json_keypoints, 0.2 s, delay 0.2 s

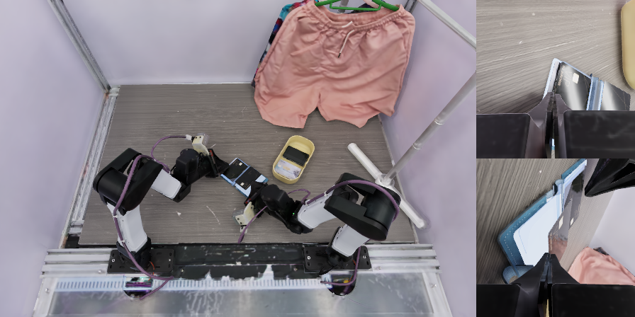R 243 -53 33, 60 61 -53, 37 38 85, 2. L 332 45 26, 68 -63 -38, -34 -73 59, 0. Camera -175 -11 949, 50 1 -87, -1 -100 -2
{"right": {"points": [171.1, -125.9, 96.1, 238.7, -57.1, 23.8, 246.6, -49.0, 42.2]}, "left": {"points": [250.8, 120.1, 72.3, 328.8, 37.7, 32.1, 335.6, 52.4, 20.2]}}

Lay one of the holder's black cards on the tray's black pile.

{"right": {"points": [166.0, -131.9, 118.3, 232.9, -63.2, 45.4, 240.3, -55.5, 62.2]}, "left": {"points": [246.8, 122.2, 65.7, 321.8, 40.1, 19.5, 328.3, 55.0, 7.9]}}
